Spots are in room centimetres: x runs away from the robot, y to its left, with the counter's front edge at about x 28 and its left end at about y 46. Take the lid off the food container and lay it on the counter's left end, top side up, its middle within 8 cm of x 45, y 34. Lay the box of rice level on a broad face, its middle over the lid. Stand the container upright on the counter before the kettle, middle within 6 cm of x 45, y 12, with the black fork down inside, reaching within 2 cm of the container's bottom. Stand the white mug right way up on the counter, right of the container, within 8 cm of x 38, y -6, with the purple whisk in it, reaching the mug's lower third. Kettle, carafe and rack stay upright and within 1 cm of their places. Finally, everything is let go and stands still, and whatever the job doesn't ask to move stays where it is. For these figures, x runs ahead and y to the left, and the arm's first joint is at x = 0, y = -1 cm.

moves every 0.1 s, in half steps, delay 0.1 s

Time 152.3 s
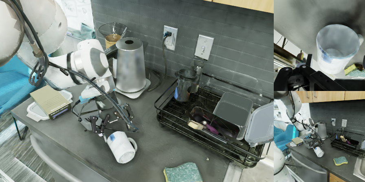C542 R482661364528581449587500549089e436527314

R510546477
R505534486
R502524494
R502518496
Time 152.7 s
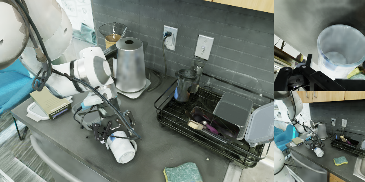C542 R483665361528581448587501549089e437527315

R502518496
R502516494
R502512496
R502508498
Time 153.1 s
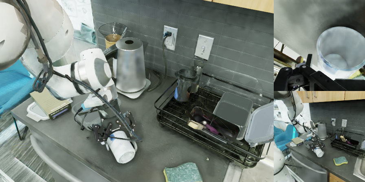C542 R483667361528582449588500548089e438527315

hold
hold
hold
hold
